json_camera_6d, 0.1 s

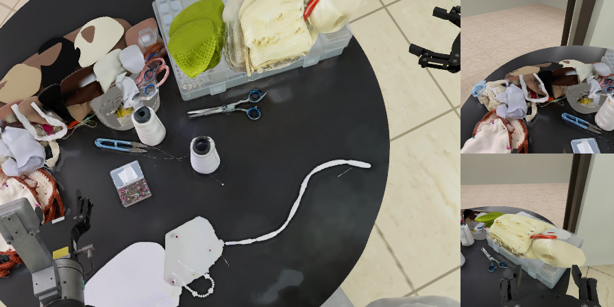R 312 -190 787, -79 -45 41, 57 -78 24, 70. L -282 87 831, -28 -58 76, 93 -35 7, 64. Camera 943, 0 -29 -96
{"right": {"position": [0.312, -0.190, 0.787], "rotation": [-0.218, -0.423, -0.880, 0.573, -0.785, 0.235], "gripper": 0.070}, "left": {"position": [-0.282, 0.087, 0.831], "rotation": [-0.226, -0.734, -0.640, 0.933, -0.351, 0.073], "gripper": 0.064}}

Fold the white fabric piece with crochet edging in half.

{"right": {"position": [0.312, -0.190, 0.787], "rotation": [-0.218, -0.423, -0.880, 0.573, -0.785, 0.235], "gripper": 0.070}, "left": {"position": [-0.287, 0.113, 0.824], "rotation": [-0.130, -0.760, -0.636, 0.979, -0.201, 0.041], "gripper": 0.051}}
